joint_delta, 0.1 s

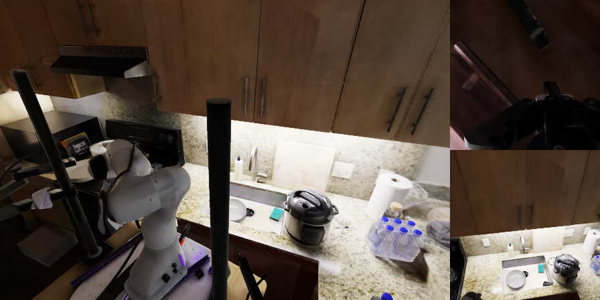R joints 71 82 3 -91 -15 154 35, 120 429 62, -4 -31 -95, -80 58 -16, 0. Camera -332 -444 1182, 77 43 -48, 49 -87 0

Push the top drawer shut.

R500506485521502482506501
